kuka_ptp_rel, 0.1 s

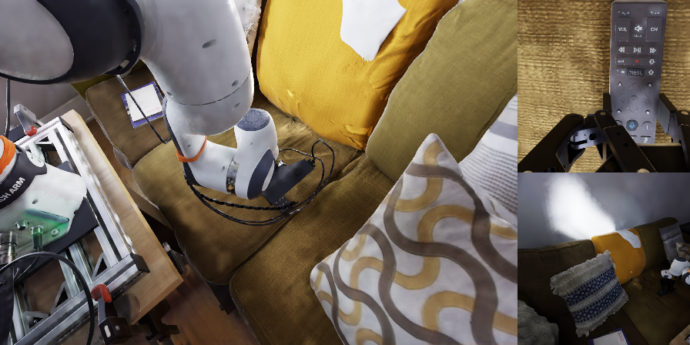R joints -33 69 0 -112 -63 181 -61, 414 -171 170, 0 1 -100, -100 -2 0, 45. Camera 253 -470 893, 21 44 -87, 77 -63 -13

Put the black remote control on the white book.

PTP_REL {A1 0.10, A2 -0.07, A3 -0.11, A4 -0.04, A5 -0.07, A6 0.08, A7 0.10}
GRIP(5.2)
